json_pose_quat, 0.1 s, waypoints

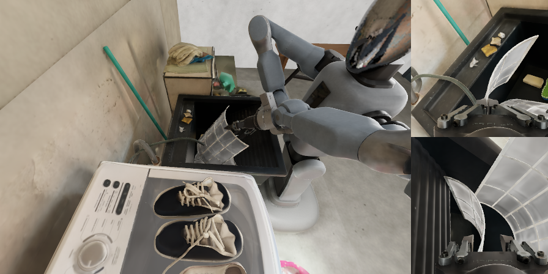R 360 -61 275, 70 42 -58, 67 -9 74, 41. L 434 20 442, 64 -36 -68, -73 -57 -38, 3. Camera 502 524 1015, 3 -62 -79, -100 -5 0
{"right": {"position": [0.360, -0.061, 0.275], "rotation": [0.133, 0.596, 0.659, 0.439], "gripper": 0.041}, "left": {"position": [0.434, 0.020, 0.442], "rotation": [0.006, -0.793, 0.462, -0.399], "gripper": 0.003}}

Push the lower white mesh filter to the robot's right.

{"right": {"position": [0.393, -0.029, 0.250], "rotation": [0.123, 0.576, 0.673, 0.448], "gripper": 0.040}, "left": {"rotation": [0.007, -0.792, 0.462, -0.399], "gripper": 0.000}}
